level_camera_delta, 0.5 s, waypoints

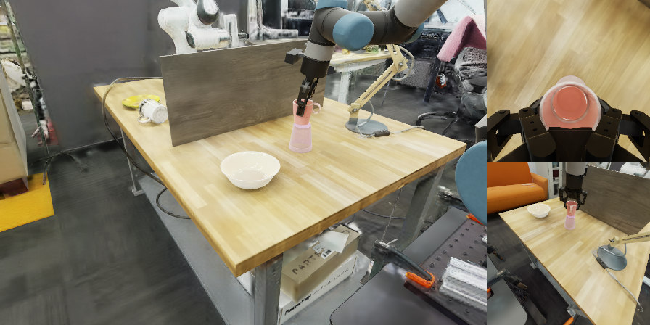R 177 306 871, -16 98 7, 41 0 91, 55. Camera 441, -1 49 87, 100 2 0

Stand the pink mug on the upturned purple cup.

R501506502500500500530
